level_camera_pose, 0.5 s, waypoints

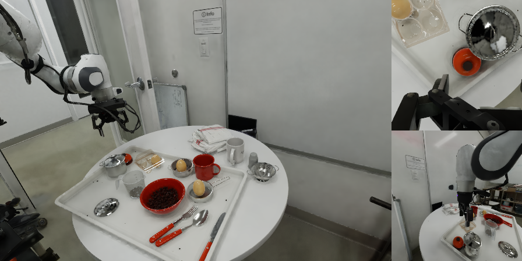R -408 417 842, 0 100 -2, -93 -1 -36, 85. Camera 598, -4 46 89, 100 9 0
R398604460500600498407499464085

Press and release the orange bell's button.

done
